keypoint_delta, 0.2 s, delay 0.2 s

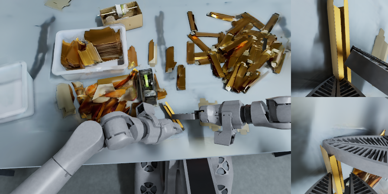R 116 702 243, -72 66 21, -69 -67 -29, 28. L 124 736 197, 61 77 20, 71 -64 30, 0. Camera 748, -1 91 42, 100 1 0

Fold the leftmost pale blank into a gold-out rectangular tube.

R506500507493498489501504487 L499497491505492511507494509
